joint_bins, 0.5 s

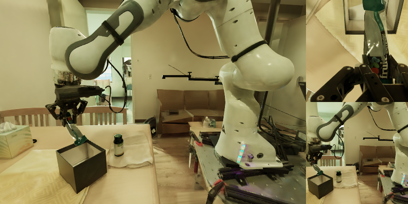R joints 11 27 -1 -106 -13 143 47, 687 100 220, 22 -11 -97, 44 90 0, 35. Camera 271 508 415, 15 -96 -22, -99 -16 1

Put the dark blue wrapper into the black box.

182 137 74 89 46 201 223 0
